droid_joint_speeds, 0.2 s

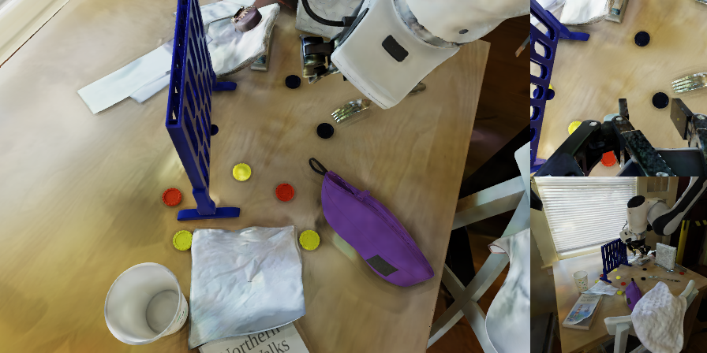R joints 19 25 3 -115 -46 135 -47, 600 149 184, 26 -41 -87, -95 -29 -15, 46. Camera 657 484 531, 4 -45 -89, -100 -9 0

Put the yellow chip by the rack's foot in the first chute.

[0.03, 0.23, -0.01, 0.15, -0.29, 0.16, -0.14, 0.48]
